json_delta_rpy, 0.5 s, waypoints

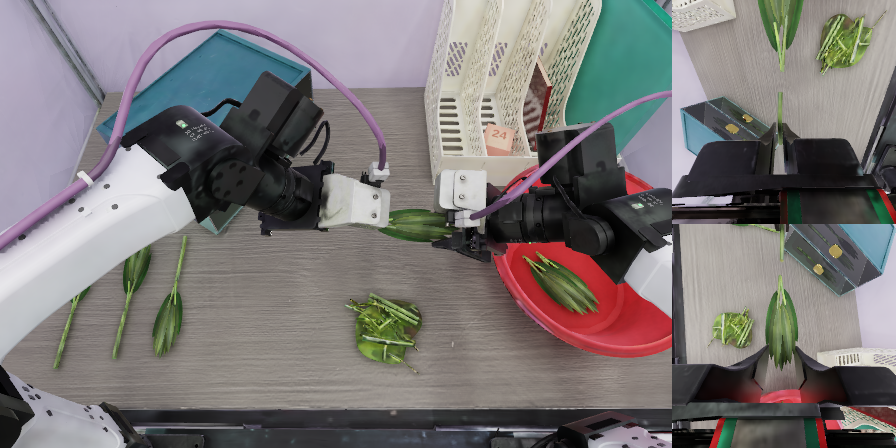R 282 -129 197, 27 79 -55, 94 -9 33, 40. L 294 57 213, 26 -44 -86, -94 8 -33, 7. Camera -7 4 707, 50 2 -86, 1 -100 -2

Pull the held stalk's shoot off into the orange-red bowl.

{"right": {"position": {"x": 8.6, "y": -147.4, "z": 3.6}, "rotation": {"roll": -4.8, "pitch": 13.5, "yaw": -31.1}, "grip": 0.40}, "left": {"position": {"x": -45.4, "y": -64.3, "z": -70.0}, "rotation": {"roll": 2.0, "pitch": 10.9, "yaw": -13.4}, "grip": 0.03}}
